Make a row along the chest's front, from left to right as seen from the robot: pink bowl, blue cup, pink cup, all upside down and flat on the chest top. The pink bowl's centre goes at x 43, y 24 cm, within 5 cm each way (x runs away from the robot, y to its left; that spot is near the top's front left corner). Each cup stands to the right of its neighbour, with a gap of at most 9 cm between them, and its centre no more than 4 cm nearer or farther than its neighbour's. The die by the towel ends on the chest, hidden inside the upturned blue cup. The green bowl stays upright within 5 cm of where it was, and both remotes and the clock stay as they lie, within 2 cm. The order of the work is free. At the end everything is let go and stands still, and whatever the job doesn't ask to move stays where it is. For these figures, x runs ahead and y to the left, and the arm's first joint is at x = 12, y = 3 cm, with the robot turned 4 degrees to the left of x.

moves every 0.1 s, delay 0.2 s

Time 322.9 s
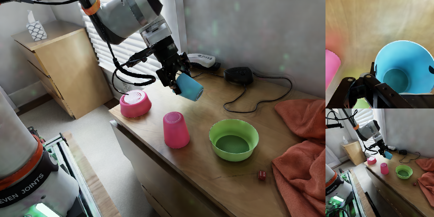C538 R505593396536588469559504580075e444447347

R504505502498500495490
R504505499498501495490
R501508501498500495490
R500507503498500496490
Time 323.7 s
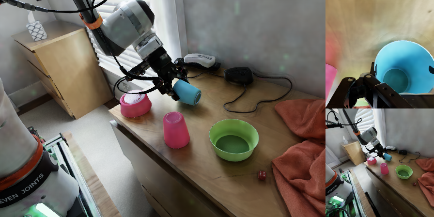C538 R504600399548580463561501579075e444453356

R501502501500500500514
R501502501500500500514
R501501501500500500509
hold
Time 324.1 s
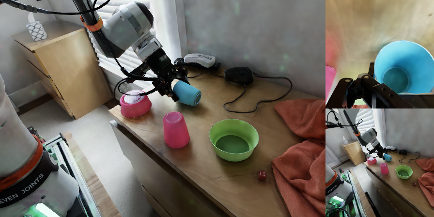C538 R504601399550578461561501579083e444454358

hold
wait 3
R494485503502498504500
R488469507504497507500
R493461494506496511500
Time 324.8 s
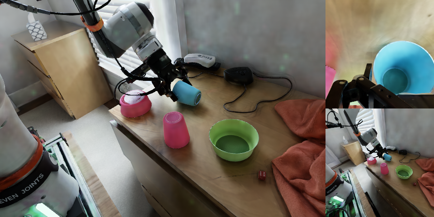C538 R504601399549578462560501580088e444453357

R500468480506495512500
R509487469505495511500
R513494469504496509500
R512499471504497508500
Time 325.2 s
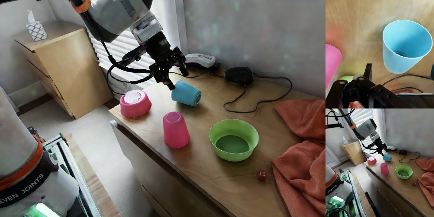C538 R503588396540587471555503584088e440444344

R515499471504497507500
R515499469504497507500
R514500471504497507500
R514499471504497507460
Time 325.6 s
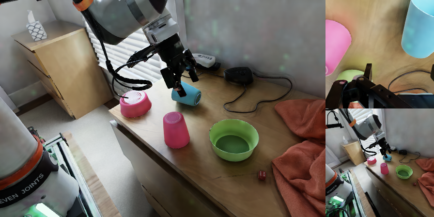C538 R510587383531592477550505586088e440441335

R514498470504497507460
R514499471504497507460
R515499471504497506460
R515499471504497506462
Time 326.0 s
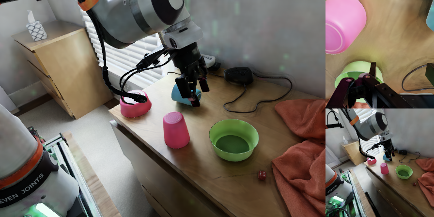C538 R515587371524595482546505588077e441440330

R515499471504497507471
R515498471504497507480
R516499472504497507490
R516500471503497507500
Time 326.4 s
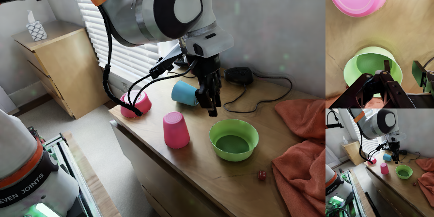C538 R523587357514598488541505591035e443440325

R517500472503497507500
R517500472504497506500
R517500472504497506500
R517500471504497507500
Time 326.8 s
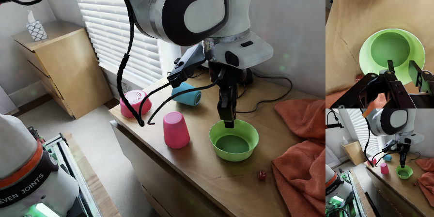C538 R529587344505600493537505593030e446440323

R517500472503497507500
R517500471504497507500
R516501472504497506500
R511501484503499504500
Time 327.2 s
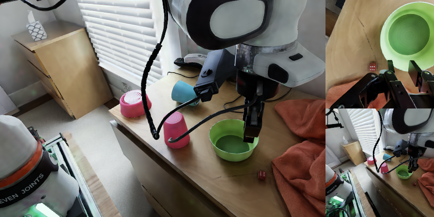C538 R536587331495600498532504595030e452443320

R508503489502499504500
R506505490502498504500
R509505484502498504500
R508503486502498503500
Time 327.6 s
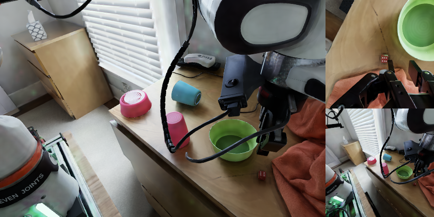C538 R540588324489599501530503595030e457445319

R504504495502499503500
R501506499
R501508498501499502500
R501507498
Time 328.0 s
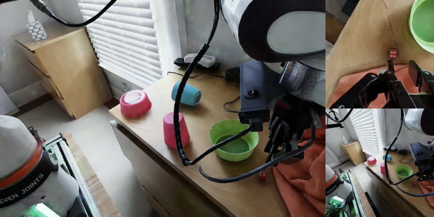C538 R542589319484599503527502596030e461448317

R502506498502499502500
R501506498
R502505499
R501502501
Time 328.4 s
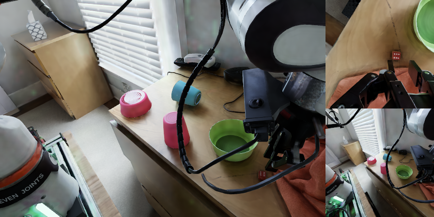C538 R542593317481598504526501597030e465450317

hold
hold
hold
R498511501501503501500
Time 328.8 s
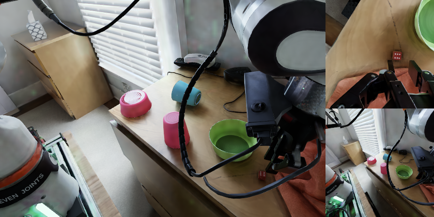C538 R542594317481598504525501597030e466451317

R495522502501506501500
R495530502500504500500
R496527503500502500500
R497512503500501500470
R500502501500500500470
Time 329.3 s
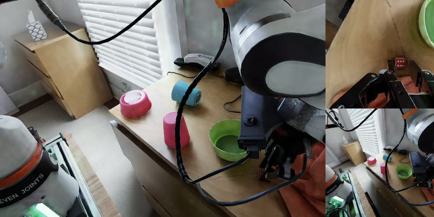C538 R540603318480598506531500595030e470454317

R501497500500500499472
R500499500500500500481
R502488499500500500486
R505476498500500500486
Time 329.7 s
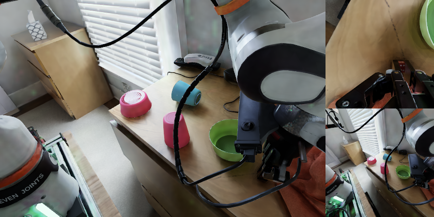C538 R540605318480598506531500595014e471455318

R506467497500500500486
R505468497
R502484498
R500496499
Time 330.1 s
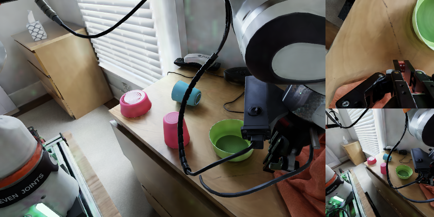C538 R542595318480598507531500595014e467451317

R499502499
hold
hold
hold
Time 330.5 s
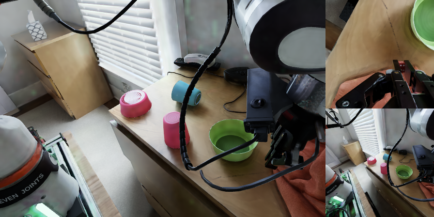C538 R542593317480598507531500595014e465450317

hold
R495489504
R490479509
R481477516
R476484519
R474492521
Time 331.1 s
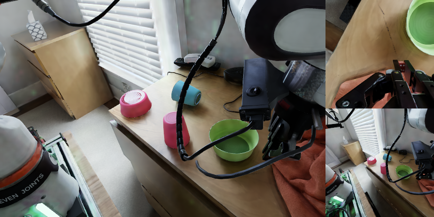C538 R541589319480598507531500595014e462448317

R475492521
R474492521
R474493521
R475495521
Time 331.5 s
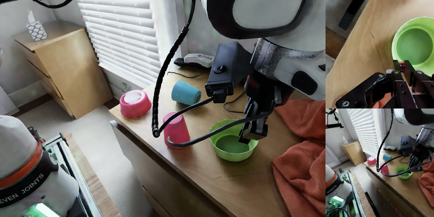C538 R530583329480598506531500595014e451442318

R475494521
R475495522
R474495523
R474496523
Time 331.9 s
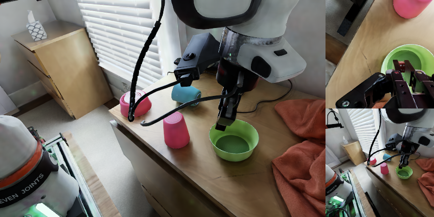C538 R519580338480598506531501595014e442439318

R474496522500499500490
R474497522
R474498522
R474498522
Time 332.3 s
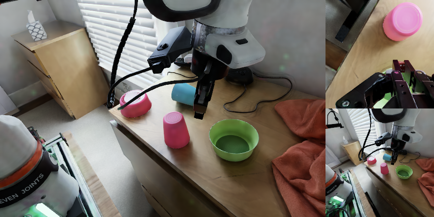C538 R508578347480598505530501595014e434436319

R475498522
R474499523
R474501522
R474501522
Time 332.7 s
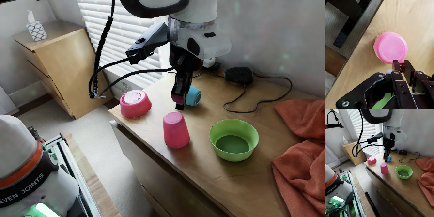C538 R497577357479598505530501595014e427435319

R475501522
R475505522
R475509521
R478517519
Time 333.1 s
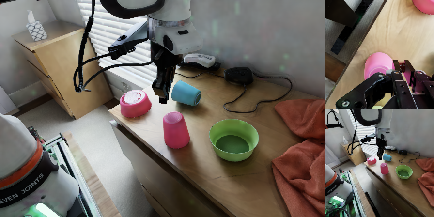C538 R488578365480598505530501595014e422435319

R481522517
R488529512
R492531509
R497520505
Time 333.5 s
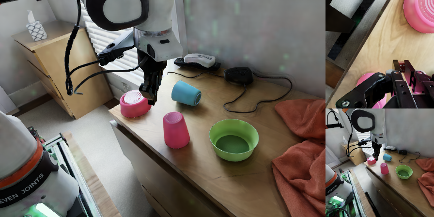C538 R478585373480598505530501595014e424435322

R499517503
R501515502
R500520501
R500516502
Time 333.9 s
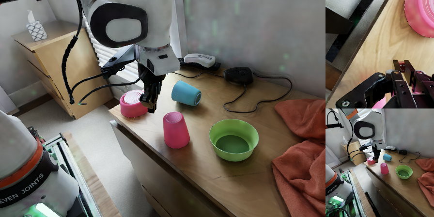C538 R476593375480598505530501595014e432437327

R500511502
R500509502
R500510501
R500508502
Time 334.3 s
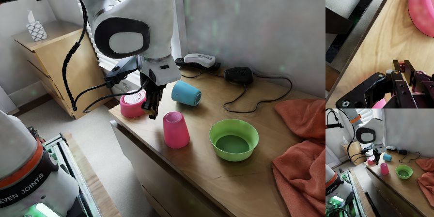C538 R476599375480598505530501595014e438439331

R500507502
R500508501
R500508501
R501504501500499500516
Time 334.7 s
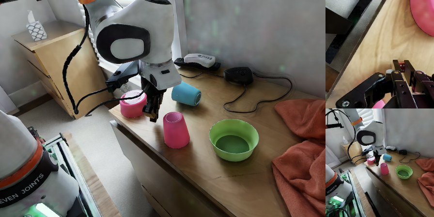C538 R476602375480598505530501595014e441441332

R501500501500499500516
R500499501500500500516
R499500500500500500509
hold
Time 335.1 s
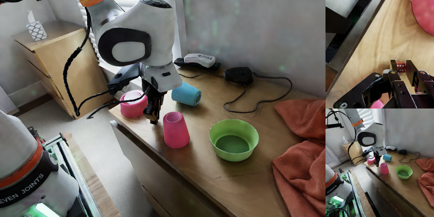C538 R476604375480598505529501596025e443441333

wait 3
R502483500503503504500
R503467501505506509500
R513461504507507512540
R520470506507507513540
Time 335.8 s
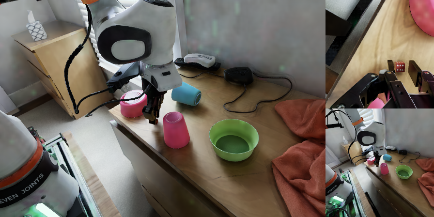C538 R476603375479597506531501595029e442441333

R527485506507507512540
R531490507506507511540
R532493509505506510539
R532496510505505510531
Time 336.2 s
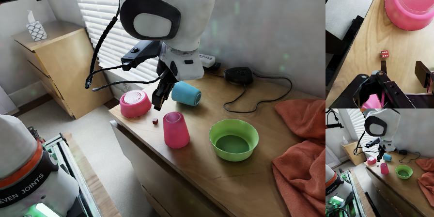C538 R485588377462590521543497590053e441439327

R534498508505505509522
R534498507505505509514
R533497508505505509505
R531497508505505509500
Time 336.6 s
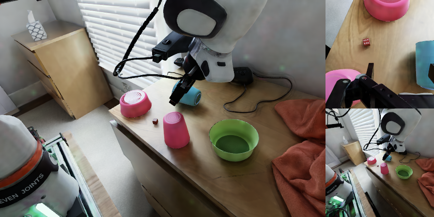C538 R499586380453583531551497586086e453445327

R520500505503503506500
R516501505502503505500
R514500506502503505500
R517500505503503505500
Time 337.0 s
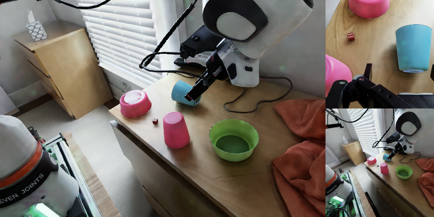C538 R509585383447575539557498582088e464451327

R515501502502502504500
R509501502501501503500
R506501505502502503500
R504505505502503504500
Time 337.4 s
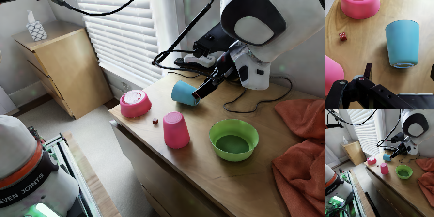C538 R515585385444571543560498580088e469455327

R504506504502503504500
R504505505502502504500
R505504506502502504500
R503503503502501503500
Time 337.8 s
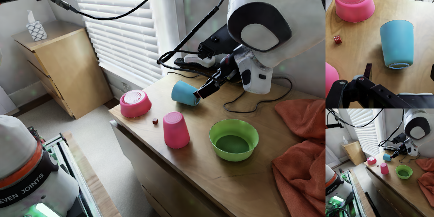C538 R516586387443567547563499578088e472458327

R502502501
hold
hold
hold
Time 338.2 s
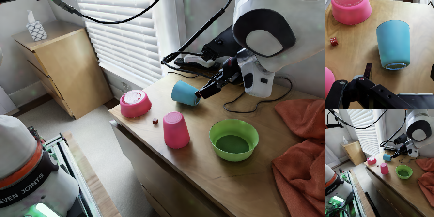C538 R517587388441564549564499577088e475460327

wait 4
R495507504499499500500
R490514509499498501500
R485521513
R484522513499498500500
R484519513
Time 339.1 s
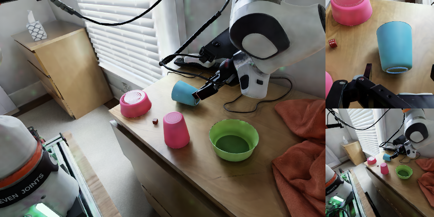C538 R514591390439564548562501578088e476461328

R484518513
R486517512
R487515510
R494507505500500499460
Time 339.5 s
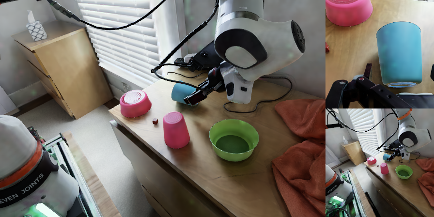C538 R508598395439564546561502579088e477464331

R498502501500499499460
R501499499500500500460
R501500499500500500460
R501487499497500496460
